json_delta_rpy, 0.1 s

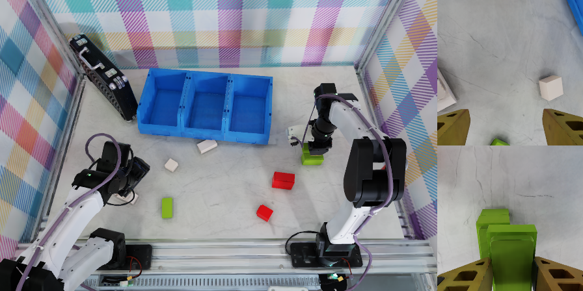R 326 -303 81, 6 2 -100, 100 2 7, 31. L 223 256 97, 47 -8 -88, 63 -67 40, 58. Camera -165 -12 950, 50 1 -87, -1 -100 -2

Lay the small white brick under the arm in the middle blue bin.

{"right": {"position": {"x": 0.0, "y": 0.3, "z": 0.5}, "rotation": {"roll": 0.2, "pitch": -0.1, "yaw": 0.1}, "grip": 0.00}, "left": {"position": {"x": -0.9, "y": 9.6, "z": -4.2}, "rotation": {"roll": 2.6, "pitch": 1.1, "yaw": 2.8}, "grip": 0.60}}
